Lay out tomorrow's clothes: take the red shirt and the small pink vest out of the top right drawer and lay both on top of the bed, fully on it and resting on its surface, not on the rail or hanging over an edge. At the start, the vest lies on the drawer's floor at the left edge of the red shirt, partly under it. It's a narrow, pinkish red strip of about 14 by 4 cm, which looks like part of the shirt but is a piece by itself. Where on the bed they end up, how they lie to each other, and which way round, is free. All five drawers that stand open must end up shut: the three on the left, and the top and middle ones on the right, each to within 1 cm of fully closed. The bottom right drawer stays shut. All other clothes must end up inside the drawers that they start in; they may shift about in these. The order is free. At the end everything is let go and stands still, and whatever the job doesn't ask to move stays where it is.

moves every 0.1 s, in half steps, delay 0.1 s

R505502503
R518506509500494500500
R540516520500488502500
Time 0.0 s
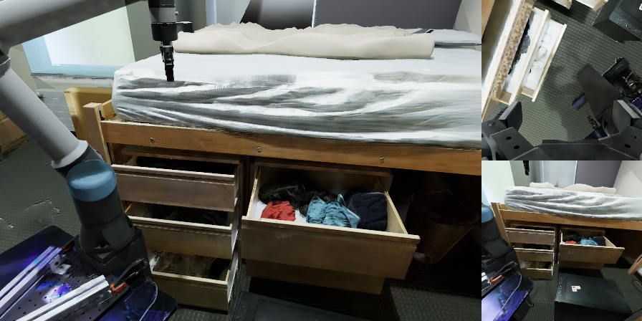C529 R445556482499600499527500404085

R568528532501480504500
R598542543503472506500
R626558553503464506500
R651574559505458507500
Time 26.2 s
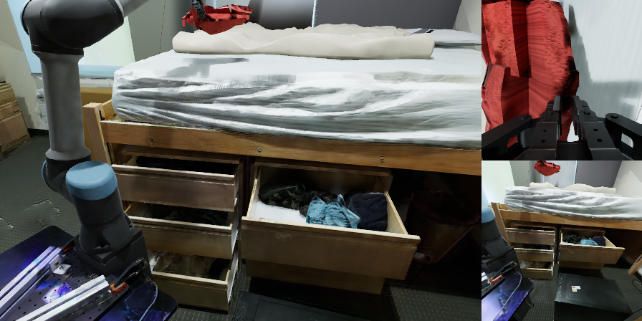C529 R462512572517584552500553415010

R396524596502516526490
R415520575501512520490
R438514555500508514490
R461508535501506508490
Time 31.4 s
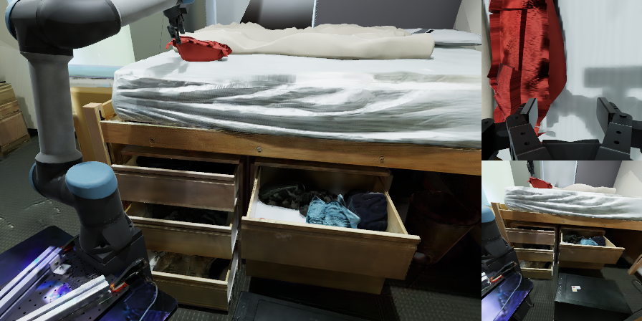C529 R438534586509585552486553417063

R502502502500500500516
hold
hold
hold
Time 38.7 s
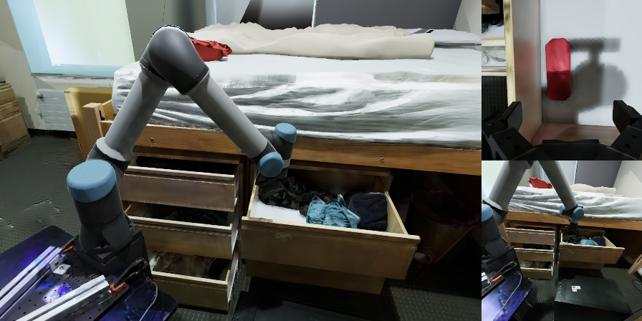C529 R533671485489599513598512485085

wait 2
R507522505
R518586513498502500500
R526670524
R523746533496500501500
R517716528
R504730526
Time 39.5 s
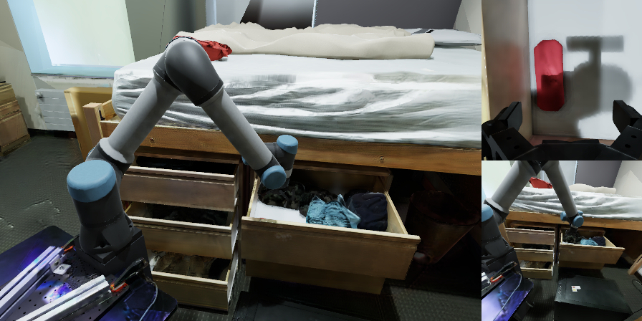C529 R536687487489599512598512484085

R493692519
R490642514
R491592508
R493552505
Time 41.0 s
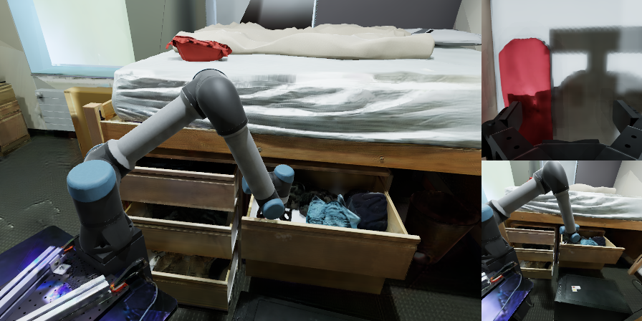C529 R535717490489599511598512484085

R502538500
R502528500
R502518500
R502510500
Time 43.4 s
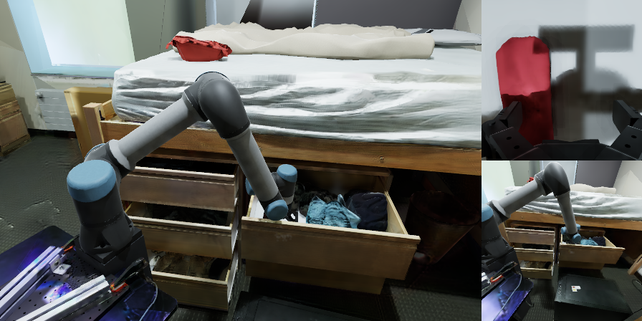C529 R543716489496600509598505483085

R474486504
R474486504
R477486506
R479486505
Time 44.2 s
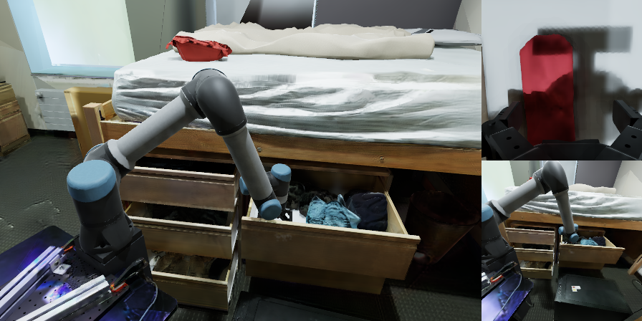C529 R537716489496599509598505484085

R488488504
R490488504
R490488504
R492488503
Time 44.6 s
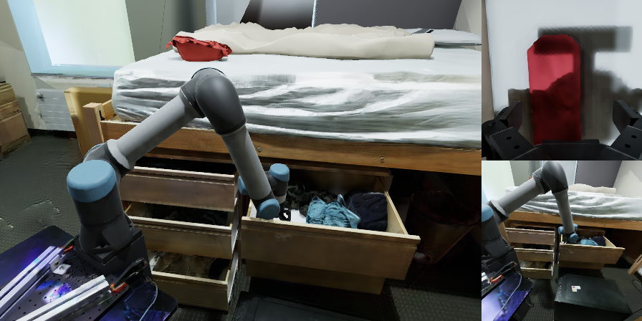C529 R535716490496599509599506484085

R492488503
R492488503
R494488503
R494488503
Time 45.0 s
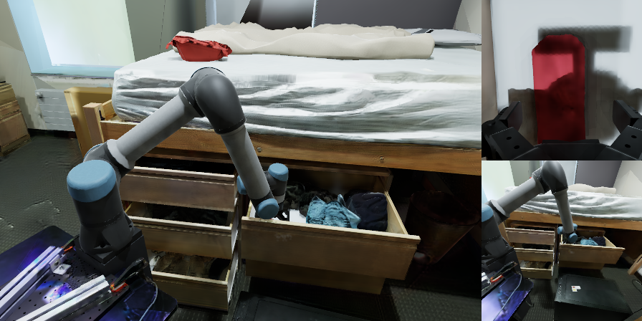C529 R534715490496599509599506484085

R494488503
R492488503
R492490503
R492490503
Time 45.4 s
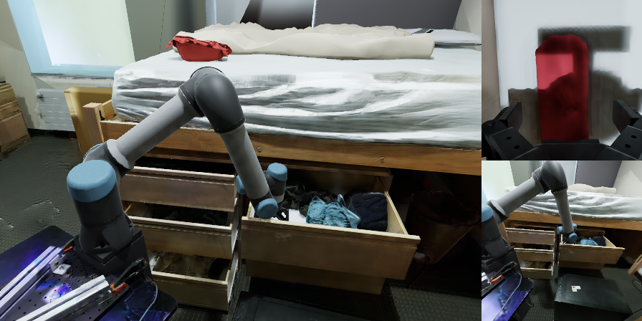C529 R533715490496599509599506484085

R494490503
R496488503
R498488502
R500488502
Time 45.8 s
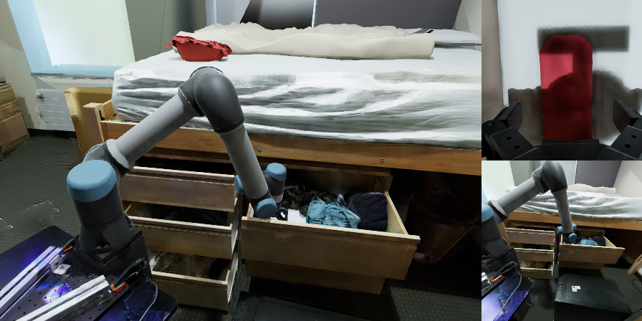C529 R532715490496599509599506484085

R500490502
R500490502
R500490502
R500492500
R500494500
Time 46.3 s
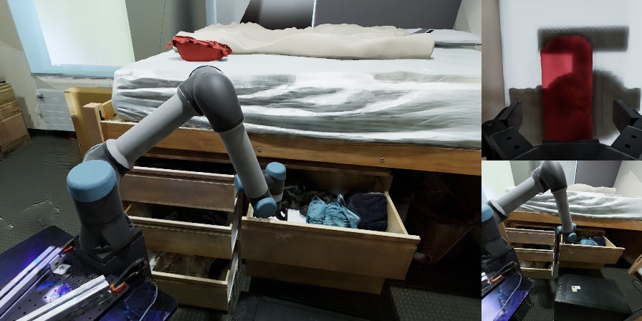C529 R532714490496599509599506484085

hold
hold
hold
hold
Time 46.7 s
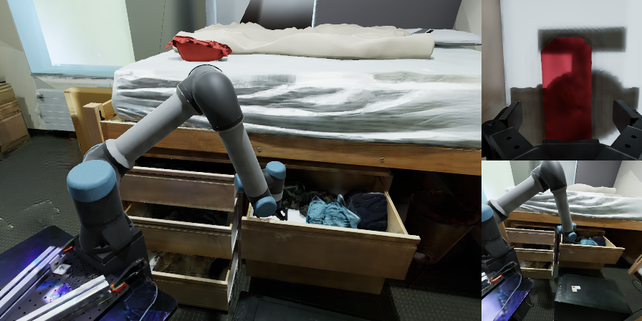C529 R532714490496599509599505484085

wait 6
R500514500500500502500
R500524500501498504500
R498532502501498506500
R498536502501498508500
R498536502501498508500
R500532500501498508500
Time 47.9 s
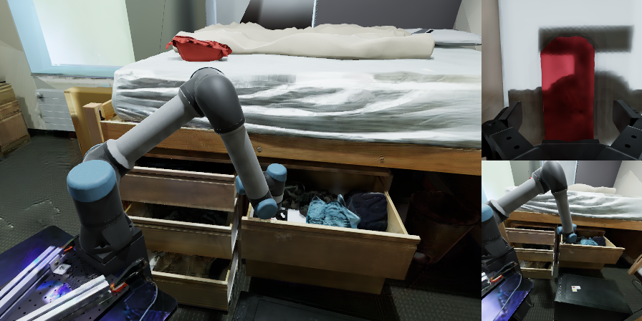C529 R532717491494599510599507485085

R500524500
R500516498
R500510498
R500506498
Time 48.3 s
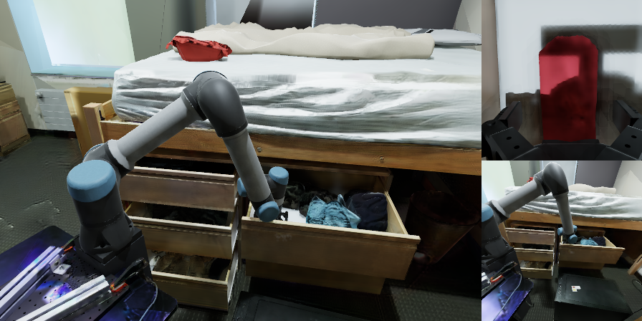C529 R532720491491599510599510486085

R500504498500500500492
R500502500500500500492
R502502500500500500492
hold
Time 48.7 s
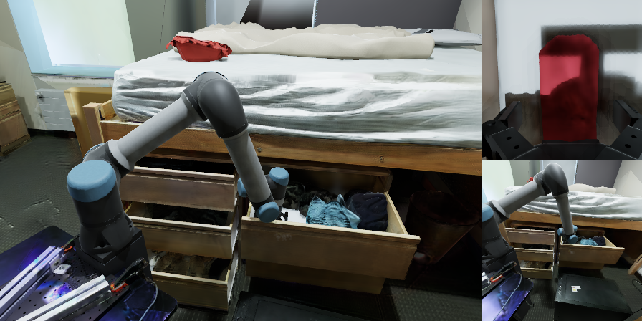C529 R532720491491599510598510486082

hold
hold
hold
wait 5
R498500500500500500460
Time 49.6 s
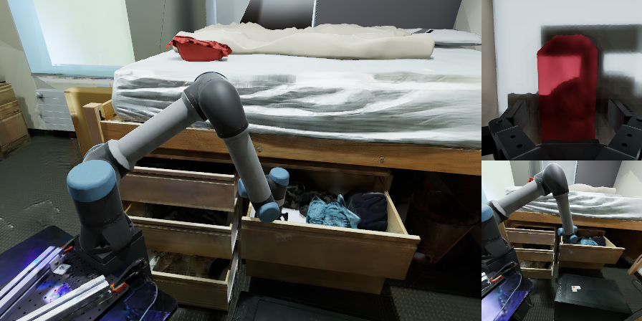C529 R532720491491599510598510486077

R498500500500500500460
R498500500500500500460
hold
R498500500500500500460
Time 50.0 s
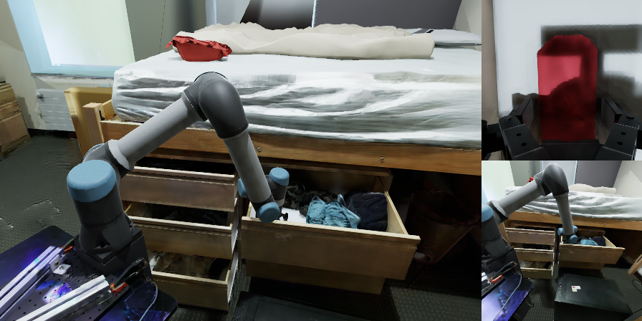C529 R532720491491599510598510486058

R500500500500500500460
R496500499500500502463
R496500499500500502463
R496500499500500502464
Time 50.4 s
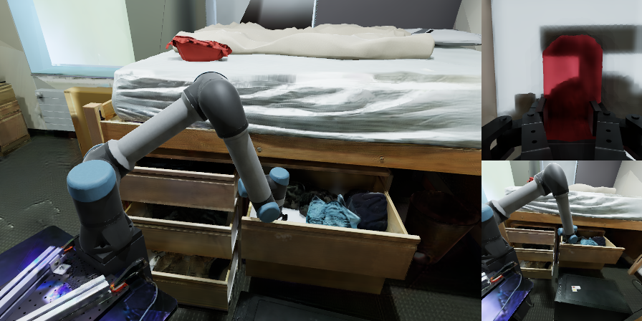C529 R533720491492599510599510486036

R496500499500500502464
R496500501500500502464
R496500501
R496500501
R496500501
R496500501
R496488501
R496476501
R496464501
R498454500
R500448500
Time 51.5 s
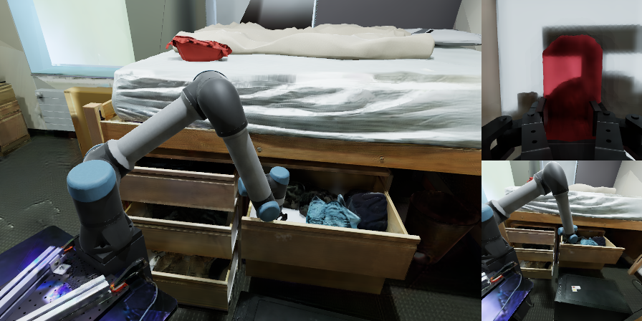C529 R532718491491599510598511486035

R502458500
R502470502
R502480502
R502486502
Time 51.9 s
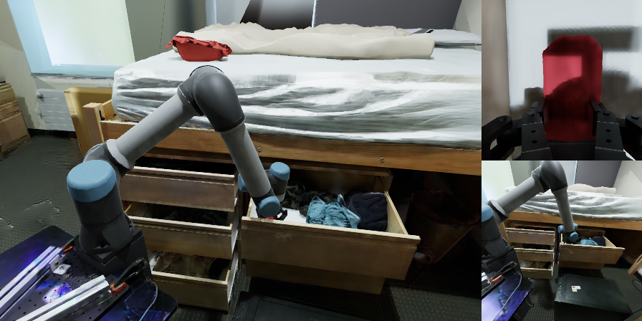C529 R532714491490599510598511486035

R502490502
R502492502
R502494502
R502496500
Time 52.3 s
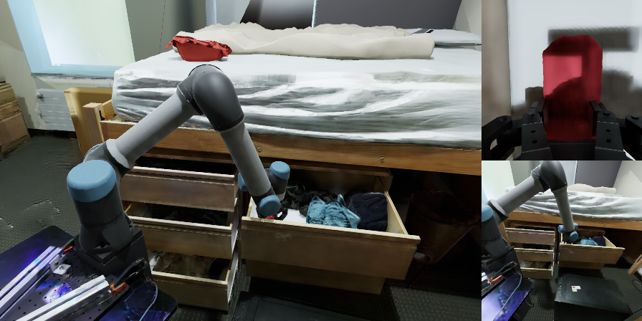C529 R532713491490599510598511486035

hold
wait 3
R500498502500502500490
R505490503500506498490
R511476508500512498490
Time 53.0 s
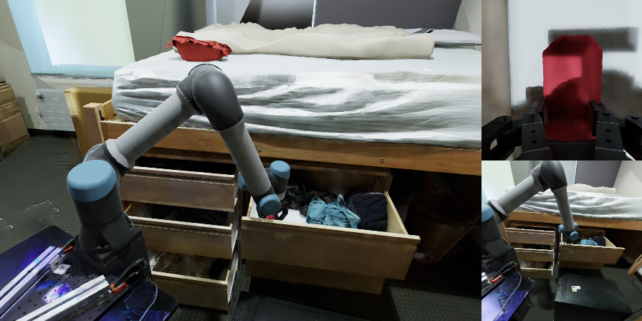C529 R532712491491599510598511486035

R520456513502518498490
R529436520504526497490
R537414526505534495490
R546394531507544495490
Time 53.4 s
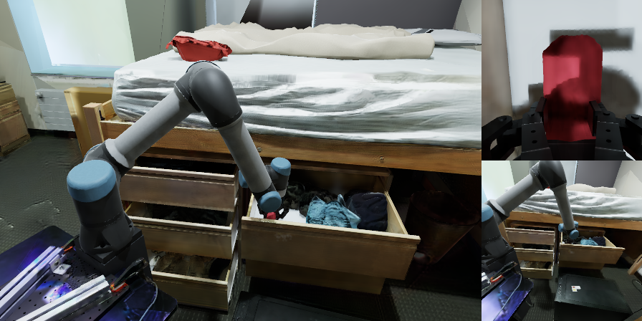C529 R534708492492599511597510479035

R550374536507550495490
R553356540510558496490
R553338542512564496490
R552322544514568498490
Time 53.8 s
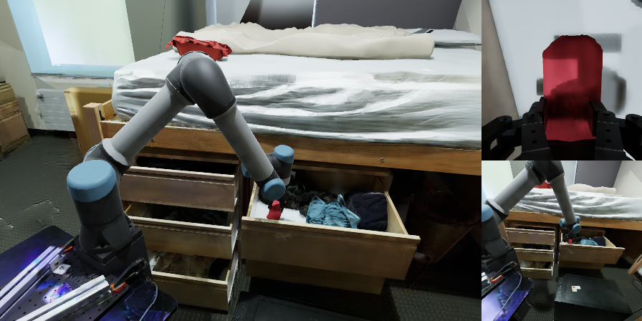C529 R540694496497599515591509460035

R550306547518572497490
R544292548520576499490
R538280549522578500490
R530270548525582502490
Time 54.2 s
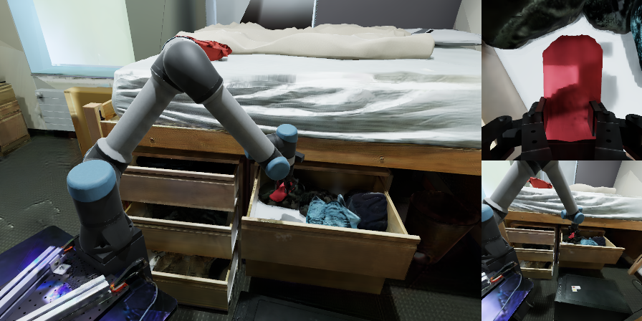C529 R546672501503598522576512436035

R521262545525582504490
R511256543527584506490
R500252540530584507490
R490250538532584509490
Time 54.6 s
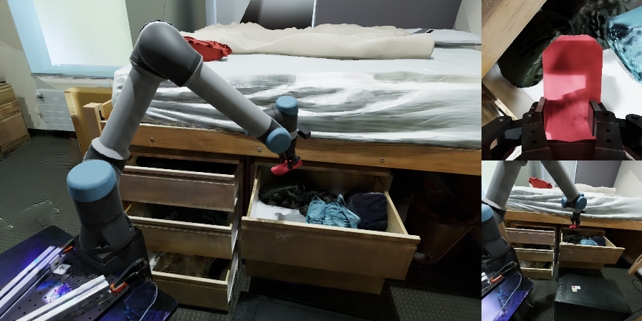C529 R548644506511595529550520416035

R479250534534582511490
R471254531534580513490
R460258527537576514490
R451266524537574514490
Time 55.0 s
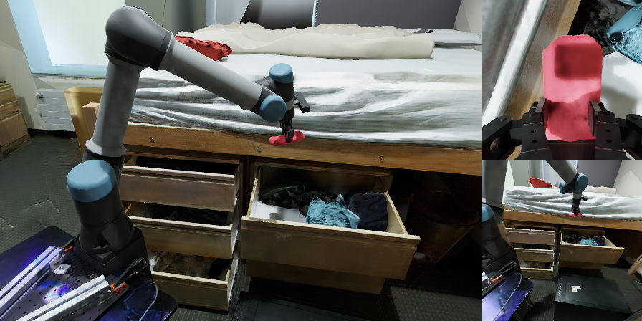C529 R547615510518591537518534408035

R442274519537570516490
R436284516537566516490
R431296513535562517490
R429310511535558517490
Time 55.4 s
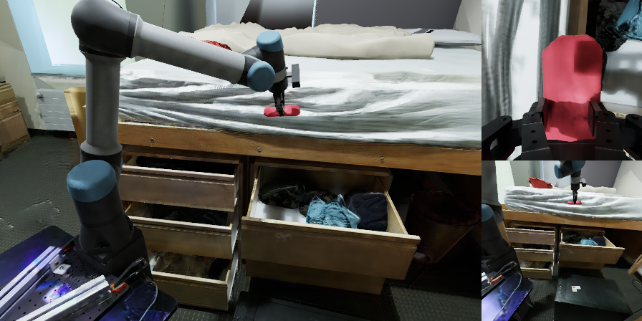C529 R540588512525586544488548413035

R428326508533552517490
R430342505531546517490
R434360505529540516490
R440380504525536514490
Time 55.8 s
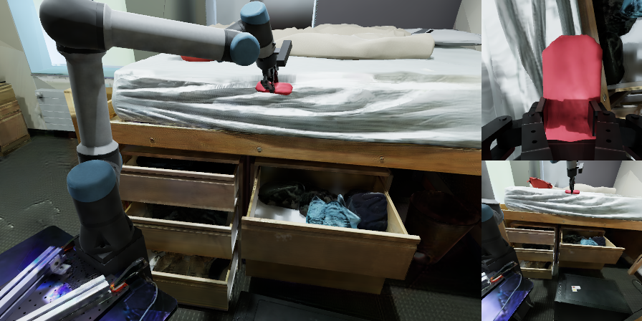C529 R532567513529582549466557425035

R448400502520530511490
R458420503516524510490
R470442501511516506490
R480462501509510505490
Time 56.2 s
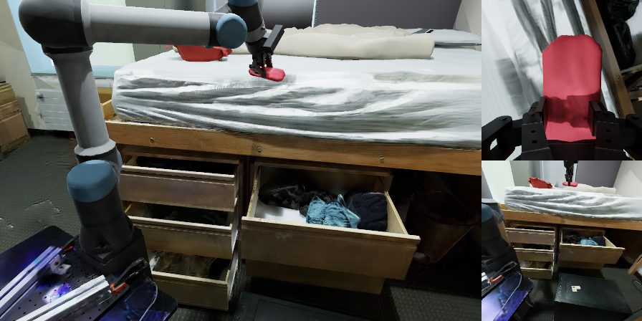C529 R525555513532579553453561436035

R490476502504506501490
R494486503
R498492502
R500494502
